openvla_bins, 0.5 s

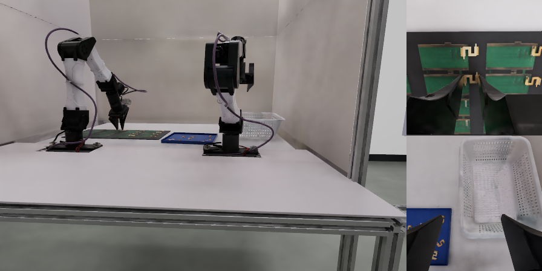R 149 -214 1093, 14 26 96, 99 3 -15, 94. L -448 -49 1306, 5 73 68, 100 2 -9, 27. Camera 226, 0 -98 -18

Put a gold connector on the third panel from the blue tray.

128 128 128 128 128 128 253 128 128 128 127 127 127 54
